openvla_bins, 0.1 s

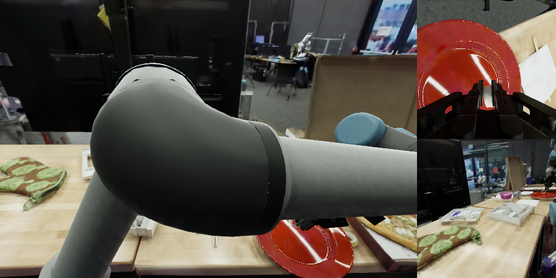R 252 219 534, -54 72 42, -77 -63 8, 12. Camera 518, 3 -88 -47

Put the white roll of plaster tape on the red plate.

128 128 128 128 128 128 1
